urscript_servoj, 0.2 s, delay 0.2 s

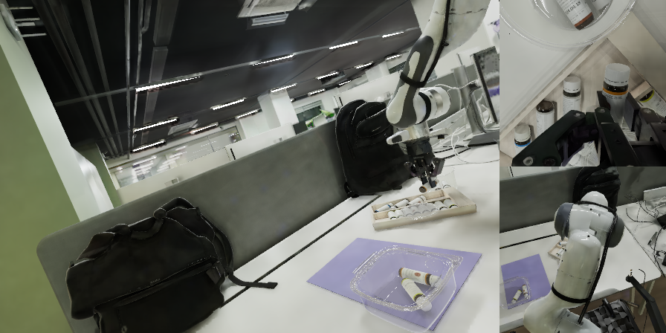R joints -47 38 19 -108 -11 141 -104, 554 -289 73, 1 8 -100, -99 17 0, 22. Camera 63 607 411, 88 -46 -6, -45 -81 -37
servoj([-0.8130, 0.6672, 0.3277, -1.8789, -0.1888, 2.4685, -1.8165])
rq_move(192)

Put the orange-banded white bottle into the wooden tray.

servoj([-0.7780, 0.7041, 0.2979, -1.8569, -0.2081, 2.4910, -1.7716])
rq_move(255)
